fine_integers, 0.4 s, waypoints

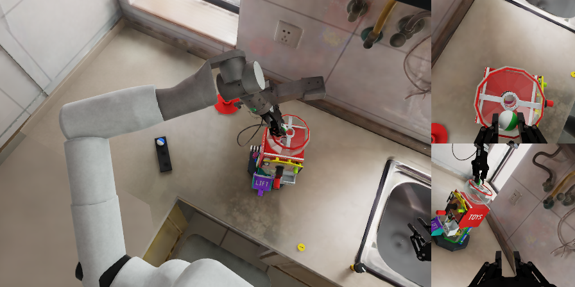R 411 -339 326, 56 83 -8, 71 -42 56, 16. L 505 40 312, 24 -44 -86, -87 -49 1, 27. Camera 99 26 1024, 36 19 -91, 47 -88 0
41072,-33886,32568,-15075,-15187,-19343,1642,50538,4046,31186,24175,-14057,6469,2683

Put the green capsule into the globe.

41071,-33891,32587,-15065,-15200,-19354,1643,50616,4263,31075,24242,-14067,6467,4183
